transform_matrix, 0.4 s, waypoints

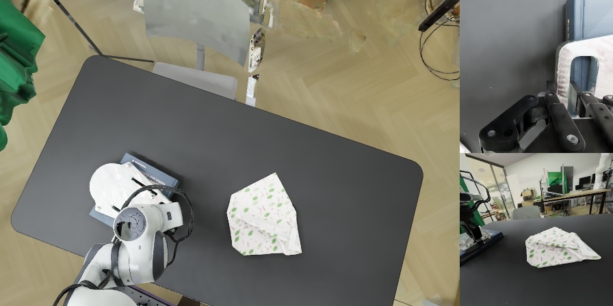R 405 179 60, 0 0 -100, 15 99 0, 23. Camera 519 -4 1066, 17 7 -98, 41 -91 0
matrix: -0.989 0.146 -0.001 0.405 0.146 0.989 0.003 0.179 0.002 0.003 -1.000 0.060; gripper: 0.023

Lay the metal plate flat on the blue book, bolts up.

matrix: -0.989 0.146 -0.013 0.403 0.146 0.989 -0.001 0.181 0.012 -0.003 -1.000 0.081; gripper: 0.032
